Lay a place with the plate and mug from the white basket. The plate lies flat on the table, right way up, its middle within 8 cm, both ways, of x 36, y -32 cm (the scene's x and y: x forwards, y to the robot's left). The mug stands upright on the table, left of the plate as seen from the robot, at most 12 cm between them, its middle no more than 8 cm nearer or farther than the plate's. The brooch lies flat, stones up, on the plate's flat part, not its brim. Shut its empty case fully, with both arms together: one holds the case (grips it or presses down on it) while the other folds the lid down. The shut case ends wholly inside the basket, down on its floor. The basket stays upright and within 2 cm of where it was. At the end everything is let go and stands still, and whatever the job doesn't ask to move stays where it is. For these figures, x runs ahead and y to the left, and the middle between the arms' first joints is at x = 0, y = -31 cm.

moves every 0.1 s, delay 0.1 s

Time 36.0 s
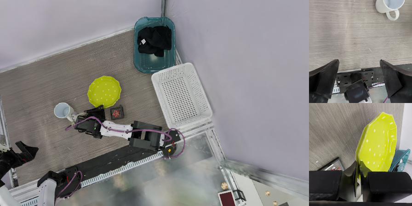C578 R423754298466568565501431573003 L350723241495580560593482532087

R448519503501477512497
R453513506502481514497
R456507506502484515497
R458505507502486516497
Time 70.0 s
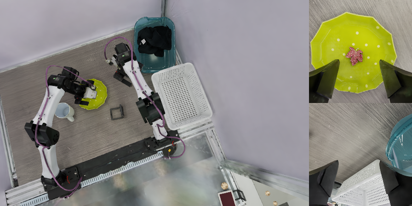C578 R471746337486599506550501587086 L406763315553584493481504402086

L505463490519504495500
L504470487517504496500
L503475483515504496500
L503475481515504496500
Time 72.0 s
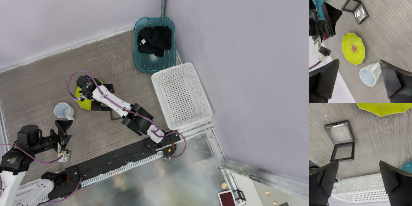C578 R440748304495600500500500600086 L401722262567566532471564429086

R488509475499489495500 L499503484
R493514479500491495500 L500508494496501501500
R498518482500493495500 L500511501495501501500
R500521482499493494500 L501512503495501501500
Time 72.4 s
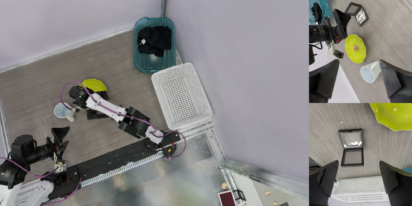C578 R435750296497600500488500599086 L400719256569564534470568433086

R499519483499494495500 L501511504495500501500
R499518489500496497500 L501511504495500501500
R502519494500498497500 L500509504496500501500
R504520495500498497500 L500506503
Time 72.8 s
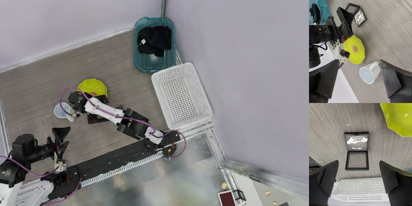C578 R435753291500600499484501599086 L400721256569565532469566432086

R503517496 L500503501
R502516496
R501515496
R502514496
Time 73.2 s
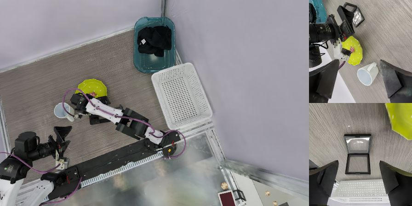C578 R436757291501600499484502599086 L400722257568566530469564430086

R501511496
R501508496
R501505497
R501505496
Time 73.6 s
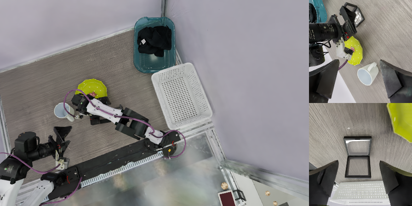C578 R436759291501600499484501599086 L400722257568566531469565430086

R502505496
R502504496
R502502498
hold
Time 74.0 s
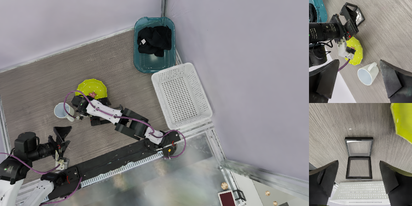C578 R436760290502600499482501598086 L400722257568566531469565431086

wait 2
R501510500
R501520500
R501519500
R499519501
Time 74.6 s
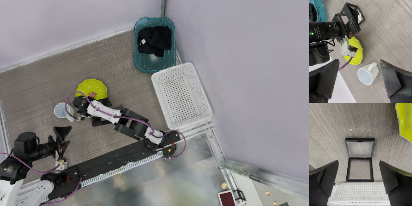C578 R437763289503600499482502598086 L400722257568566531469565431086

R496519503
R497517502
R498517502
R497515502
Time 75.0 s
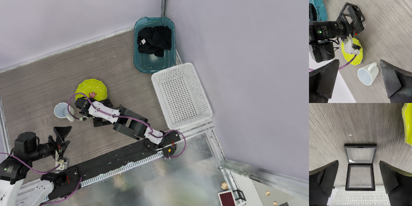C578 R437768289502600499482501598086 L400722257568566531469565431086

R498514502
R498512502
R499511502
R499511502
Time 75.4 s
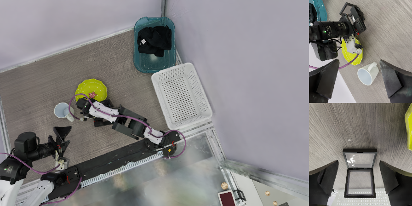C578 R437771289502600499482501598086 L400722257568566531469565431086

R500512501
R500513501
R500511501
R499508501
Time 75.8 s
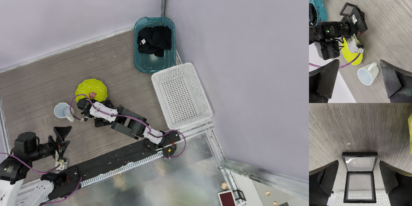C578 R437773289502600499482501598086 L400722257568566531469565431086

R500505501
R500504501
R501504501
R501503501
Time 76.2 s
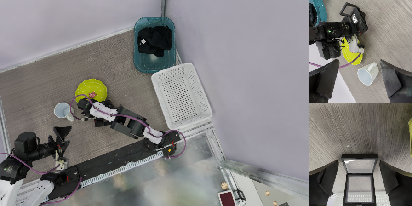C578 R437774290501600500482501598086 L400722257568566531469565431086

R501503501
R501502501
hold
hold
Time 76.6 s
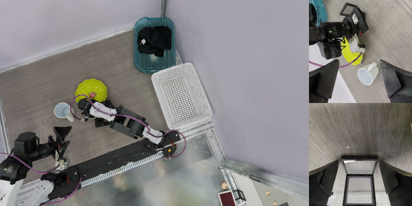C578 R437775289502600499482501598086 L400722257568566531469565431086

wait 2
R500500501500500500495
R500500500500500500495
R499500500500499500495
R499500500500500500495
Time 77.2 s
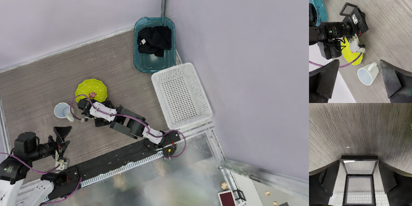C578 R437775290502600499481501598082 L400722257568566531469565431086

R500500500500500500495
R500499500500500500495
R499499500500500501495
R499499500500500501495
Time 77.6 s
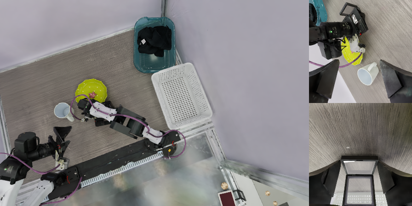C578 R437775290502600499481501598076 L400722257568566531469565431086

R499499500500500501495
R500499500500500500495
R500499500500500500495
R500499500500500500495
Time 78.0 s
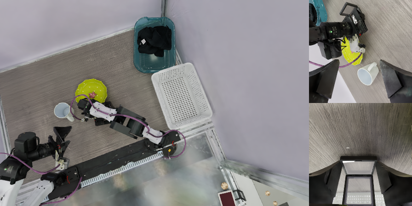C578 R437775290502600499481501598070 L400722257568566531469565431086

R500499500500500500495
R500499500500500500495
R500489500500500500508
R500480500
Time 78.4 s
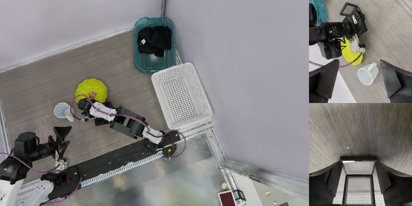C578 R437775290502600499481501598069 L400722257568566531469565431086

R499470500 L508503506504501499500
R498460501 L516506512507502498500
R500455505500505503500 L526511519512503497500
R504453508499509503500 L530515525515502496500
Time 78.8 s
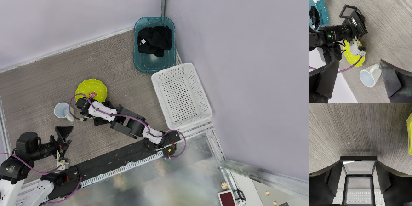C578 R437771290504600499481502598069 L403723257570565530467567434086

R509458512497516504500 L532514531518501495500
R513465516495522504500 L533509536521500494500
R515473516493526504500 L534506539523500493500
R514477514492528505500 L535506540523500493500
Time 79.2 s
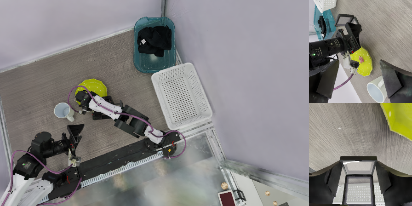C578 R439763295502600497494503600069 L413730262574559533464575445086

R511478513492528506500 L535505540523500492500
R509479512493528506500 L536502539523500491500
R508479513493528506500 L536500538523500491500
R507479513493528507500 L536498536523500491500
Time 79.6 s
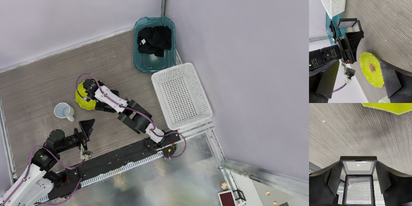C578 R445761302499600491520509598069 L424737270577551538464584459086

R507479514493529507500 L536497535521500491500
R508480514492529506500 L536496533520500491500
R507480514492529506500 L536496532518499492500
R506481513492527506500 L535495530516499493500
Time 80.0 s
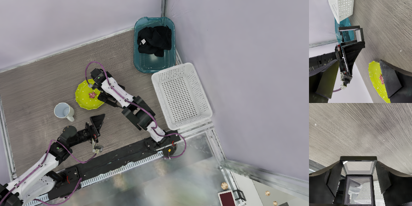C578 R449758308492599488545515588069 L435742279581543541467590471086

R502486507493520505500 L525488524514498494500
R501488506493520505500 L523481524513497494500
R501489506493519504500 L521477522512497493500
R500489507494518504500 L522482520510497494500
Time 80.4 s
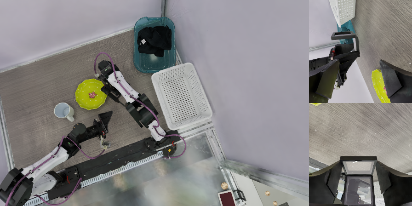C578 R452755313486598486562520576069 L443746284582539542468592477086

R501489509494519504500 L514488515507497496500
R502491509494518504500 L507488511506497496500
R501492507493517504500 L502485508505497496500
R499492506494515504500 L502484508505497496500
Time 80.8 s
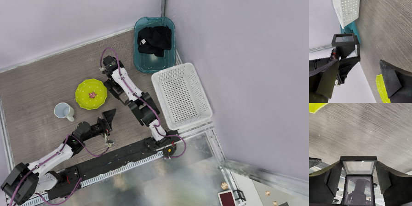C578 R455753316482597486572523565069 L447746286582538544468593479086

R496493503495511503500 L502486507505498496500
R496493502495510503500 L502486507505498496500
R496492503495510504500 L502488506504498496500
R498492505495511504500 L501492504502498498500
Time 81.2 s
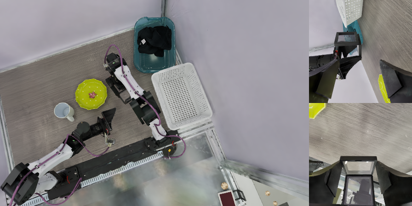C578 R456753318479597485578525557069 L448744287582535545470594482086

R499492505495511504500 L501496502
R497493503496508503500
R495494500497506503500
R493495498497504502500 L500502499
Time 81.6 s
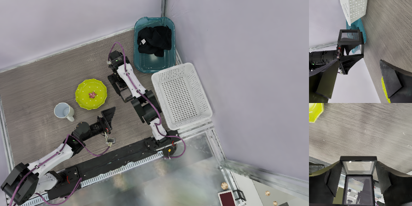C578 R457752320477596485582527551069 L448742288582532547472595483086

R494495499497503502500 L499502499
R494495498497503503500 L499502499
R494495499498503503500 L500502499
R494495499498502502500 L499502499
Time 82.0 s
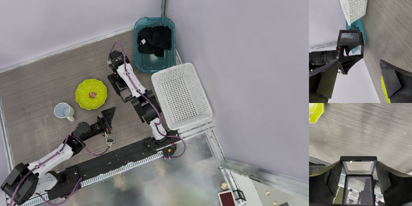C578 R457752320477596484582528549069 L448742288582532547472595483086

R496496499 L499502499
R498497500 L500502499
hold
R501501498
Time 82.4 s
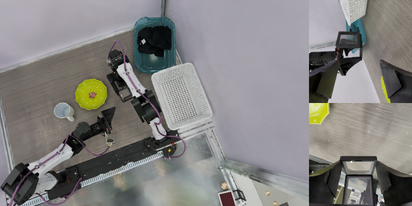C578 R455751320475595484583530547069 L448742288582532547472595483086

hold
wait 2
L509505504
L519507509
L531510515
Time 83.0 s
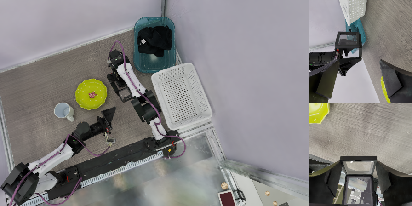C578 R455751319475595483583530547069 L449742288582533547472594483086

L536511519
L531508523
L526504526502498498500
L510498529503498497500
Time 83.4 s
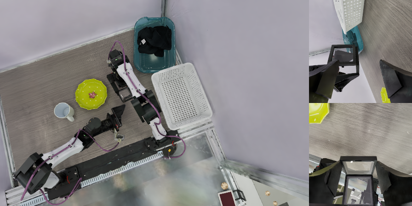C578 R455751319475595483583530547069 L460748293582536544469593481086

L500494529503498497500
L495492521503499497500
L491492521503500497500
L490494519502501498500
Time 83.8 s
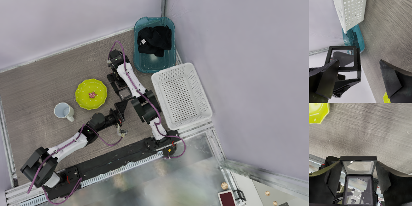C578 R455751319475595483583530547069 L462749299581535546471594481086

L491496518502501498500
L493496514
L494498512
L495498510502502500500
